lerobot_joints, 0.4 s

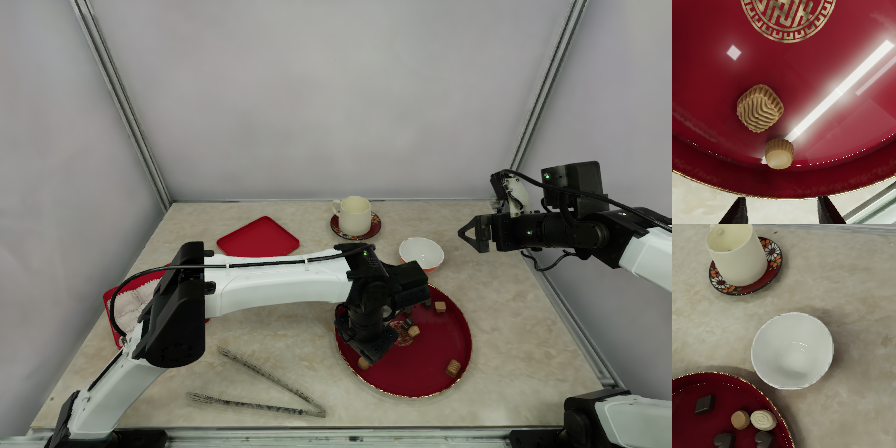R joints 11 63 54 -30 -14 2, 323 -293 237, 69 38 -62, 34 -92 -17, 90. L joints -72 136 122 -72 -2 -27, 158 -55 73, 6 -6 -100, -71 -71 0, 37. Camera -166 0 666, 77 0 -64, 0 -100 -1
{"right_j1.pos": 11.0, "right_j2.pos": 63.2, "right_j3.pos": 54.2, "right_j4.pos": -30.0, "right_j5.pos": -13.6, "right_j6.pos": 2.1, "right_grip.pos": 100, "left_j1.pos": -72.4, "left_j2.pos": 136.0, "left_j3.pos": 122.1, "left_j4.pos": -71.7, "left_j5.pos": -2.1, "left_j6.pos": -26.6, "left_grip.pos": 41}

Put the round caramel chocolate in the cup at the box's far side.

{"right_j1.pos": 11.0, "right_j2.pos": 63.2, "right_j3.pos": 54.2, "right_j4.pos": -30.0, "right_j5.pos": -13.6, "right_j6.pos": 2.1, "right_grip.pos": 100, "left_j1.pos": -72.1, "left_j2.pos": 135.7, "left_j3.pos": 120.2, "left_j4.pos": -70.0, "left_j5.pos": -2.0, "left_j6.pos": -26.4, "left_grip.pos": 42}
